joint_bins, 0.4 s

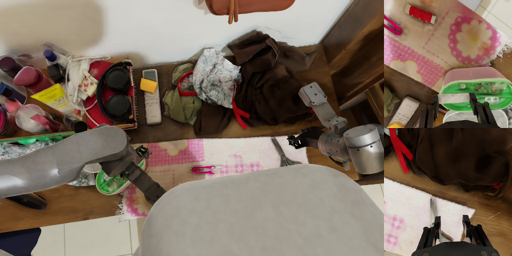R joints -28 73 -12 -133 87 43 -39, 264 -254 89, 34 12 -93, 32 -95 0, 36. L joints -89 59 123 -133 14 23 -63, 234 183 108, 2 -3 -100, -59 81 -3, 52. Camera 118 54 896, 24 -3 -97, -12 -99 0

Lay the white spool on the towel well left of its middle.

128 128 128 128 128 128 128 127 116 116 136 128 115 136 132 160
